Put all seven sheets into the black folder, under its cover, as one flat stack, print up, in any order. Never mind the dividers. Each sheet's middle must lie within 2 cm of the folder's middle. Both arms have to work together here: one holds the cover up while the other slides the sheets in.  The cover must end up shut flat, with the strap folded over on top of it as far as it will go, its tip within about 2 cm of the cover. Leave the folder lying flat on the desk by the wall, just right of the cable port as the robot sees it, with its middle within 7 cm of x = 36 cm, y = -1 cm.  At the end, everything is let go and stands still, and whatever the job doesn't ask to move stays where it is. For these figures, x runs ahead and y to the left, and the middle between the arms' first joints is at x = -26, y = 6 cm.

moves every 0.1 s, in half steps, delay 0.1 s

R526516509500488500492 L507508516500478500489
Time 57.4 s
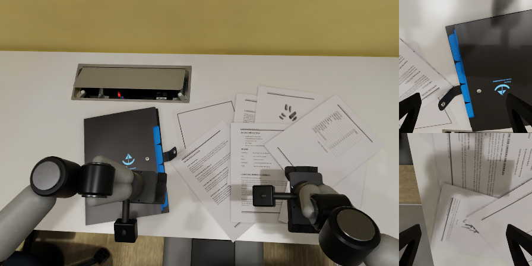C572 R547664258500600500504500600089e600577202 L458663265502600502400502504089e395609207

R555530523502478500492 L518516531500458500489
R596548533500472496482 L526524545498440500478e517528513
R608558533500466496487 L534532546496428498483e523534519
R610558537502464496480 L529524563500424500475
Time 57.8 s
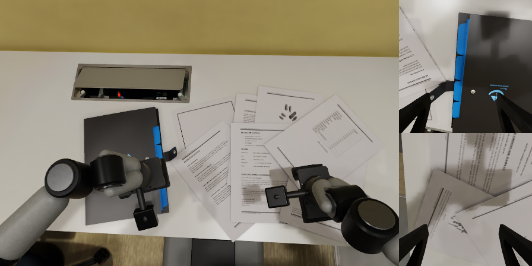C572 R559673264498600500481500598067e601576199 L461669273500600500408500462060e398615209

R608560535500462498487 L533518564502424498484
R606560537500462498481 L539528556500424496476e548550532
R606560537500462498488 L539528554500426498483e548530544
R576550530500468500486 L533520564502426500475
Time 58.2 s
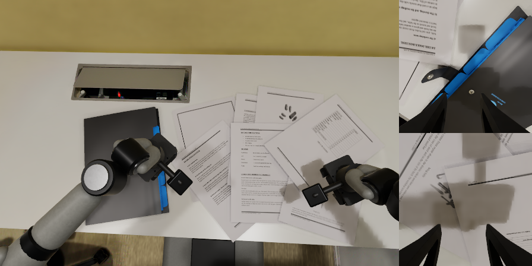C572 R582684271500600499454501589040e601581200 L467676284500600499443499418026e407624215

R555542521500476500493 L535514570502424500484
R523522513502486502500 L536514550500440498483e553496559
R504508508 L528508541502456500491
R502500504 L515496529506478500500
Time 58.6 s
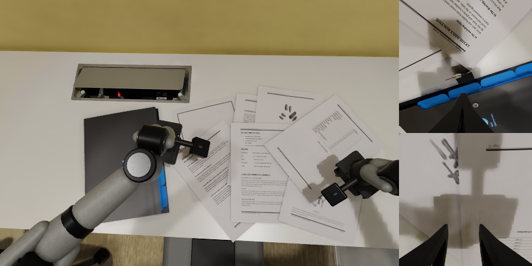C572 R589690273500600499445501584032e601586204 L472680295499600499486499401000e416626224

R502500504 L511494511
R502498504 L508498498e498492504
R502498504 L504500498
hold
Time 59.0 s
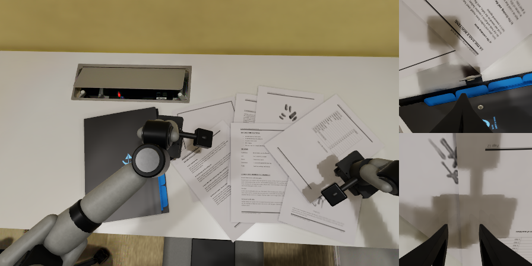C572 R589689274500600499445500583032e601586204 L474679296501600499488500401000e419626226

hold
hold
hold
hold
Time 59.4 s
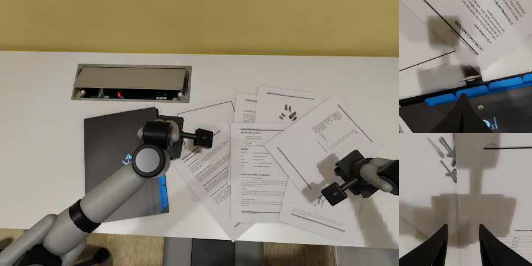C572 R589689274500600500445500583032e601586204 L473679296500600500488500401000e419626226

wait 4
R494520494 L504516496
R490540490 L504530492
R489546489 L508544490e502496504
R498540492 L511554485e504492508
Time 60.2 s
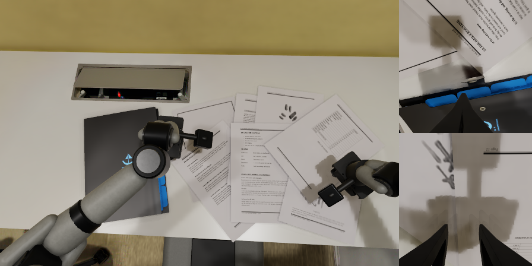C572 R587694273499600500444499583032e601588204 L474684296500600501488501401000e419626226

R504534496 L516540493
R502534498 L516526505
R500522498 L522520505
R500510500 L524514503e513486519
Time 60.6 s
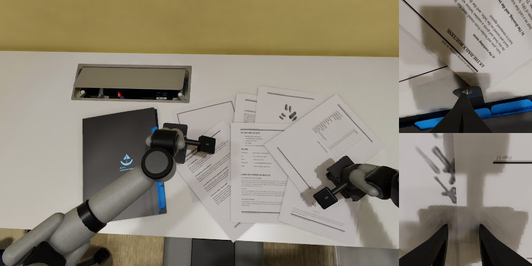C572 R588699273499600500444499583032e600592205 L476690295500600500489500401000e420625228

R500510498 L506480510e497460524
R500508496 L491444516
R500508496 L470442546502492500520
R500508496 L453464564500484500520
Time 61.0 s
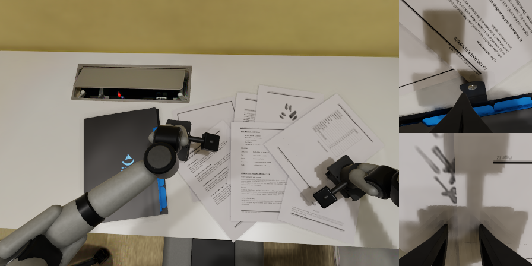C572 R588699273499600500444499583032e600592206 L473683301500600501492501400011e421619232

R500508496 L441498573496480500540e513472527
R500508498 L449514573496482500528e526478533
R502508498 L454512582502482500540
R500508496 L458510586504482498528
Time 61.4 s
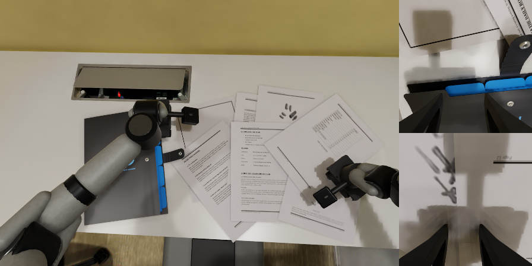C572 R588699273499600500444499583032e600592206 L460686317499600499508499400063e425616237

R500508496 L467510568502486498529
R500508496 L478508551500490498516
R500508496 L499502528500496498508e527488519
R502506498 L509498514e511488511
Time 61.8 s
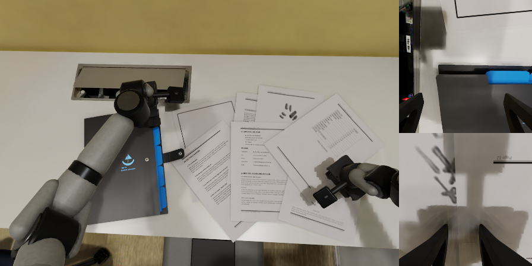C572 R588699273499600500444499583032e600592206 L454688325499600499516499401085e430616241

R502506498 L512496503
R500508496 L508500502
R500508496 L508502498
R502506496 L508502498
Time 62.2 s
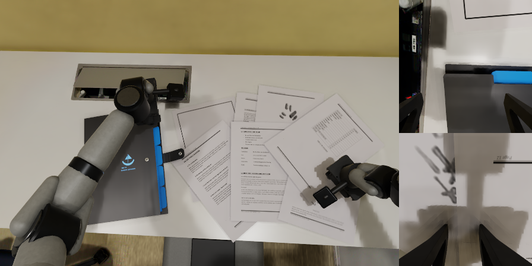C572 R588699273499600500444499583032e600592206 L455687326500600500516500401085e431614242

R500506496 L508502500
R500508496 L506502500
R500506498
R500506498
R500506498
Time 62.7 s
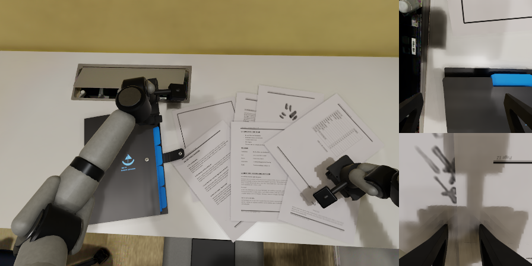C572 R588699273499600500444499583032e600592206 L456687326500600500515500401085e432615242

R502506496
R500508496
R500502498 L498524498
R502496498 L496548496500502500500
R502496498498500500468 L500552494
R500498498498500500468 L500544494
R502500496498500498483 L504518502502500500470
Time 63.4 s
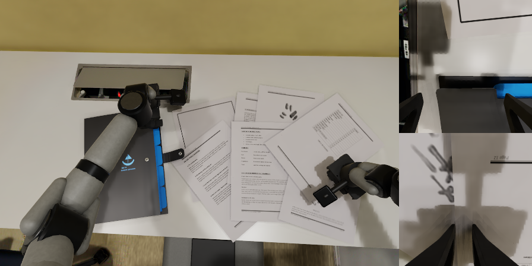C572 R587699274499600501444499583008e600592206 L455696325500600499514499401085e434617242

R502500494498500498493 L502502504502500500470
R502500494498500500493 L500498502502500500483
R502500494498500500493 L500498502500500500490
L502498502500500500490
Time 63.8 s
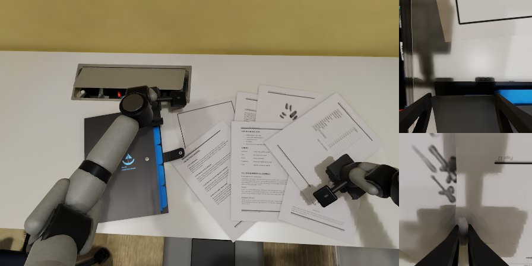C572 R588699274499600501444499583008e600592206 L455696325500600499514499401065e435618242

L502496502502500500490
L500498502
hold
R498482498
R498464500
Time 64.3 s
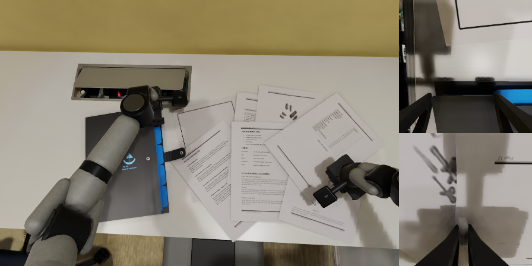C572 R588699273499600500444500583008e600591205 L456696325501600500513500401065e434618241

R506460498502484500493 L494476500501500488490
R512460499504466500493 L494452500503500476490
R516476495504454500493 L480428499504500466490
R518486493504450500493 L474418495504500462490
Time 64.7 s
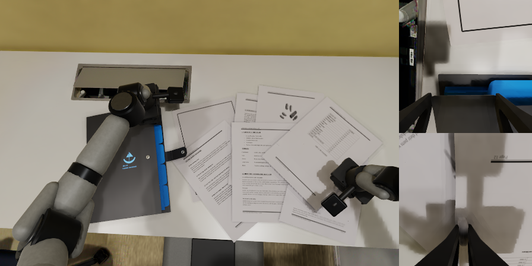C572 R588694268499600498427501568008e601588204 L456687326517599503513501401065e427617238

R520488495504448500493 L464416492504500460490
R518490495504448500493 L459424486502500458490
R516490499504460502493 L453430484502500458490
R510494500502470502493 L451432484502502460490e452482468
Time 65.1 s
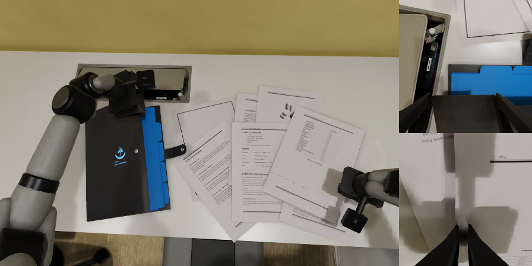C572 R592692266500600499408501538008e601587204 L449668326547588508515501401065e415615232

R506496504502484502493 L459446484502502468490e465480476
R500498504 L463458488501500474490
R500498506 L480480493499500486490
R500498506 L494500494
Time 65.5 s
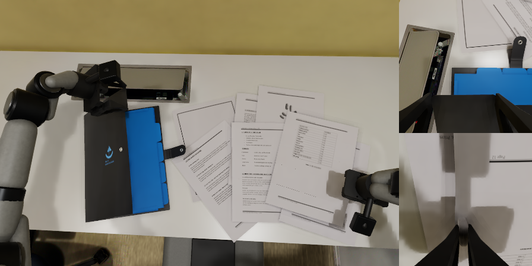C572 R593692265500600499405500531008e601587204 L442659325562578510515501401065e410613228

R500498506 L504504494
R500498506 L506504494
R500498506 L506504494
L504502494
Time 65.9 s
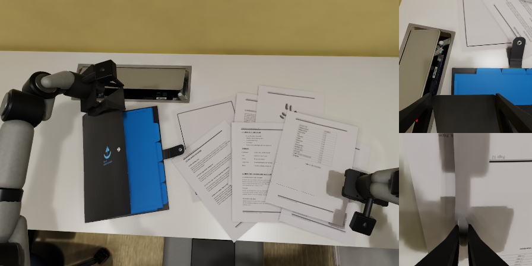C572 R593692266500600499405500531008e601587204 L442659324562578510515500401065e410613228

L502500496
hold
hold
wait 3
R519504473
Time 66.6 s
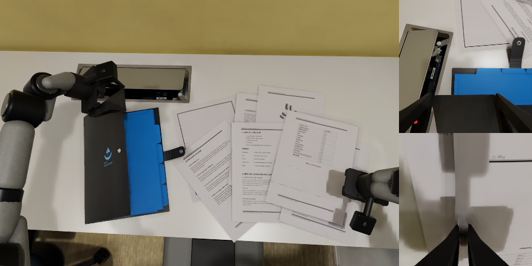C572 R593691266499600500405500531008e601587203 L442659324563577509514500401065e410613228

R537506444
R552508425
R548510424
R524512457
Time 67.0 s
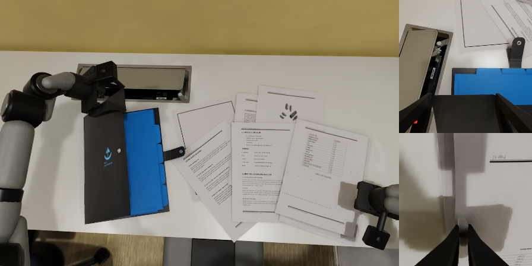C572 R602693253500600500405500532008e603584199 L442659324563577509514500401065e410613228

R505516484
R492514502
R492510502
R498504500502502500525
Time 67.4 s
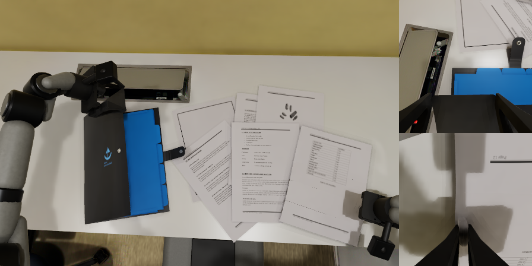C572 R601695252499600499405499531008e603583197 L442659324563577509514500401065e410613228

R502502500502502498525
R500502500500502500519
hold
hold
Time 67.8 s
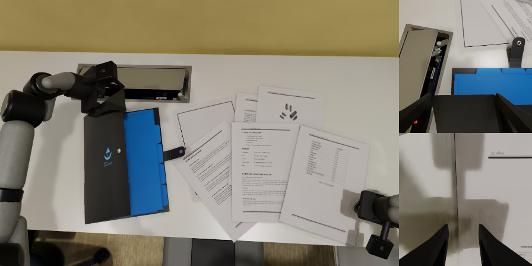C572 R602695253500600500405499532031e603584198 L442659324563577509514500401065e410613228

hold
hold
R498516498
R498532498
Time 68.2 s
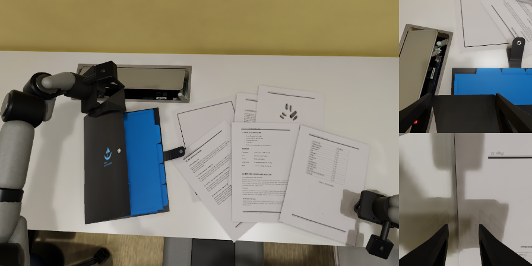C572 R602696253499600500405499532031e603584198 L442659324563577509514500401065e410613228

R498526498
R496510502
R500498506502498500469
R500500504502498500469
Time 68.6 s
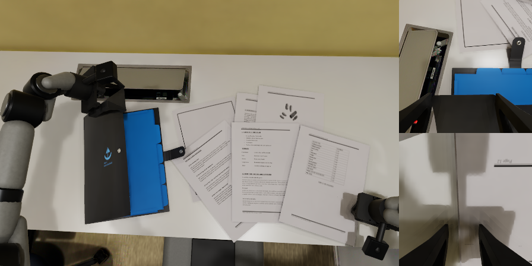C572 R601699252499600499405499533017e603586198 L442659324563577509514500401065e410613228

R502500504502498498484
R500498506502500500493
R500498504502500500493
R498500502500500500493
